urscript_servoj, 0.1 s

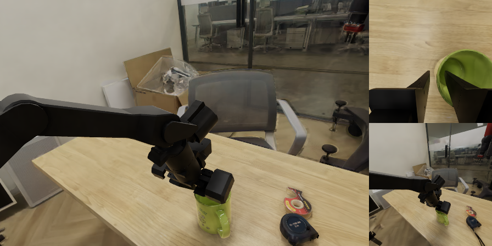R joints -13 143 114 -40 -6 -12, 551 -112 86, 38 1 -93, 0 -100 -1, 25. Camera 232 -336 479, 71 53 -47, 55 -83 -11
servoj([-0.2304, 2.4960, 1.9930, -0.6938, -0.0987, -0.2085])
rq_move(182)

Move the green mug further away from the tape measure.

servoj([-0.2292, 2.5101, 2.0048, -0.6918, -0.0981, -0.2071])
rq_move(206)
